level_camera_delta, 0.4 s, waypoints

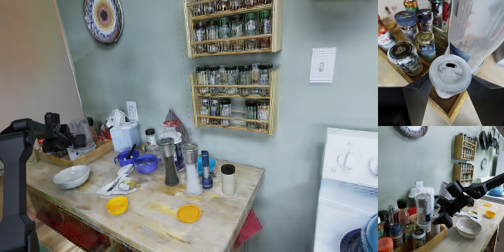R -628 433 996, -12 64 76, 99 0 16, 43. Camera 533, -3 35 94, 100 10 0

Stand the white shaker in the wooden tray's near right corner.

R500504500500499500489
